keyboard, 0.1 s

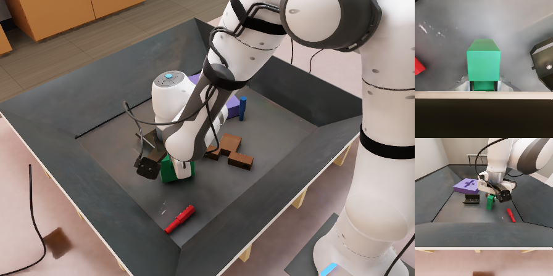R -86 746 614, 0 100 0, -29 0 96, 30. Camera 803, 0 72 70, 100 0 0

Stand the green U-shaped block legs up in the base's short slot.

> d1 r10 w8 e4 x30
